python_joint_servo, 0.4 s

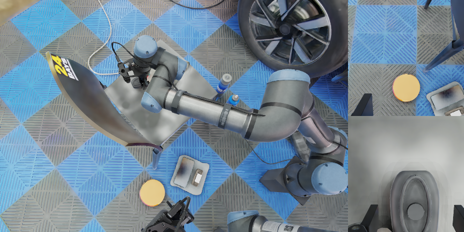R joints -66 -140 -50 -66 91 -50, 849 0 473, 22 11 -97, 94 -30 18, 70. L joints -44 -53 -110 -84 71 40, 370 299 756, 49 3 -87, 3 -100 -2, 88. Camera 400 207 1383, 22 -21 -95, -70 -72 0
right.servo_j([-1.150, -2.436, -0.875, -1.159, 1.583, -0.875])
right.gripper.move(0.070)
left.servo_j([-0.769, -0.926, -1.923, -1.467, 1.241, 0.692])
left.gripper.move(0.088)

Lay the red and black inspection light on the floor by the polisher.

right.servo_j([-1.149, -2.467, -0.877, -1.127, 1.584, -0.872])
